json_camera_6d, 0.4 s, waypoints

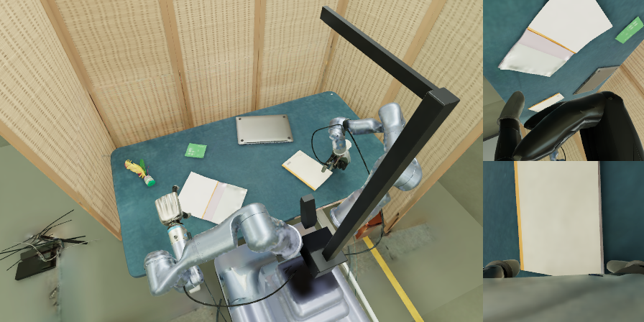R 421 42 1391, -60 62 50, 60 -6 79, 90, tips -14 74 132, -27 154 143, -33 74 91, -46 79 77, -59 77 63. L -229 160 1087, 38 -4 92, -46 -87 15, 96, tips 8 79 128, 13 165 131, 34 86 85, 42 90 61, 54 91 47. Camera 1172, 1 -61 -80
{"right": {"position": [0.421, 0.042, 1.391], "rotation": [-0.525, -0.781, 0.339, 0.605, -0.062, 0.794], "gripper": 0.090, "thumb": [-0.014, 0.074, 0.132], "index": [-0.027, 0.154, 0.143], "middle": [-0.033, 0.074, 0.091], "ring": [-0.046, 0.079, 0.077], "little": [-0.059, 0.077, 0.063]}, "left": {"position": [-0.229, 0.160, 1.087], "rotation": [-0.801, 0.484, 0.353, -0.462, -0.874, 0.149], "gripper": 0.096, "thumb": [0.008, 0.079, 0.128], "index": [0.013, 0.165, 0.131], "middle": [0.034, 0.086, 0.085], "ring": [0.042, 0.090, 0.061], "little": [0.054, 0.091, 0.047]}}

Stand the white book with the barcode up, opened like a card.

{"right": {"position": [0.421, 0.043, 1.393], "rotation": [-0.525, -0.780, 0.340, 0.606, -0.063, 0.793], "gripper": 0.096, "thumb": [-0.014, 0.074, 0.132], "index": [-0.027, 0.154, 0.144], "middle": [-0.033, 0.074, 0.091], "ring": [-0.046, 0.079, 0.077], "little": [-0.059, 0.077, 0.063]}, "left": {"position": [-0.229, 0.160, 1.087], "rotation": [-0.801, 0.484, 0.353, -0.462, -0.874, 0.149], "gripper": 0.096, "thumb": [0.008, 0.079, 0.128], "index": [0.013, 0.165, 0.131], "middle": [0.034, 0.086, 0.085], "ring": [0.042, 0.090, 0.061], "little": [0.054, 0.091, 0.047]}}
